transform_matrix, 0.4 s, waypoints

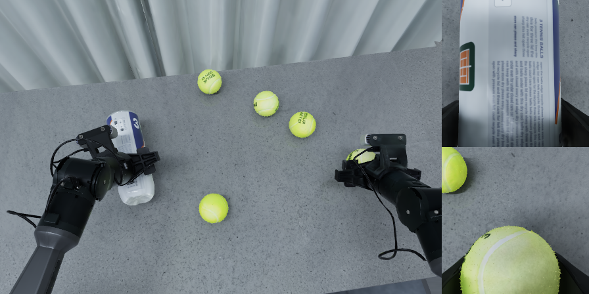R 344 -341 100, 61 -9 -79, -14 -99 0, 63. L 420 159 95, 43 -11 -90, 13 -97 18, 73. Camera 138 3 737, 42 -6 -91, -15 -99 0
right matrix: 0.778 -0.144 0.612 0.344 -0.114 -0.990 -0.089 -0.341 0.618 -0.001 -0.786 0.100; gripper: 0.063
left matrix: 0.892 0.133 0.433 0.420 0.198 -0.974 -0.108 0.159 0.407 0.181 -0.895 0.095; gripper: 0.073

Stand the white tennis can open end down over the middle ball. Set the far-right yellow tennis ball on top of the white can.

right matrix: 0.622 0.134 0.771 0.327 0.084 -0.991 0.104 -0.245 0.778 0.000 -0.628 0.205; gripper: 0.058
left matrix: 0.803 0.424 0.418 0.389 0.578 -0.724 -0.377 0.100 0.143 0.544 -0.827 0.144; gripper: 0.068
